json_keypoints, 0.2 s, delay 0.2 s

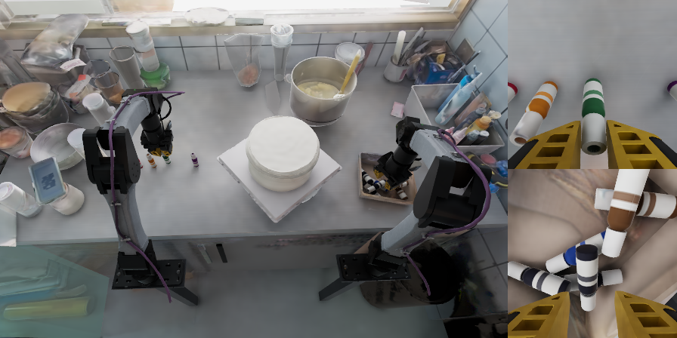R 259 -417 73, -1 -1 -100, -90 -43 1, 31. L 392 332 76, -8 0 -100, 1 -100 0, 15. Camera -176 32 882, 52 -2 -85, -3 -100 0
{"right": {"points": [260.7, -415.9, 192.6, 282.3, -406.2, 72.3, 236.6, -427.9, 73.0]}, "left": {"points": [401.7, 332.9, 195.6, 392.3, 314.7, 76.1, 392.0, 350.0, 76.0]}}

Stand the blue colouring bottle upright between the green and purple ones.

{"right": {"points": [265.3, -416.5, 160.2, 288.6, -410.1, 40.1, 243.4, -431.0, 40.5]}, "left": {"points": [406.4, 332.6, 183.8, 393.1, 321.8, 64.6, 392.9, 341.8, 64.5]}}
